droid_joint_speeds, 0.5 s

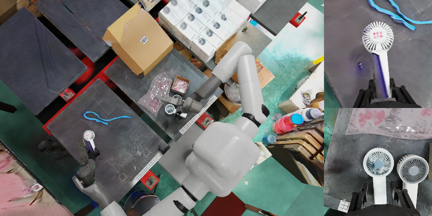R joints 89 43 -114 -129 141 15 -65, 296 -88 66, 25 10 -96, 36 -93 0, 44. L joints -31 71 34 -87 -49 51 -31, 491 408 86, 47 -24 -85, -46 -89 0, 28. Camera 177 160 1357, 15 -15 -98, -74 -68 0

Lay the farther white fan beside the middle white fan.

[0.00, 0.00, 0.00, 0.00, 0.00, 0.00, 0.00, 0.39, -0.02, 0.02, -0.01, -0.02, 0.00, 0.03, -0.02, 0.78]
